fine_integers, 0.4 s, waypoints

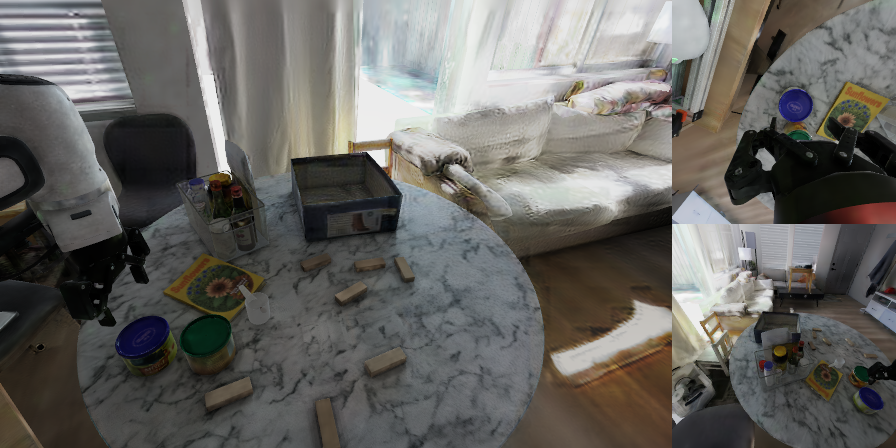R 332 -20 145, -1 0 -100, 86 50 -1, 89. Camera 219 -513 566, 67 47 -57, 57 -82 1
33206,-2018,14480,-15645,-27178,138,8860

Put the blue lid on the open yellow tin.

33136,-2001,14819,-15656,-27215,43,8860
